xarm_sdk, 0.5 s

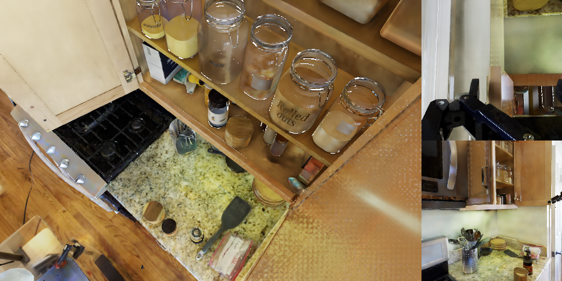R 458 -435 524, 87 -10 -48, 11 99 0, 88. Camera 463 -385 1361, 34 31 -89, 68 -73 1
arm.set_servo_cartesian([458.1, -434.8, 524.2, 179.9, 61.3, 173.4])
arm.set_gripper_position(847)

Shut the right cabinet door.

arm.set_servo_cartesian([468.9, -376.8, 523.8, 179.7, 61.7, 173.5])
arm.set_gripper_position(846)
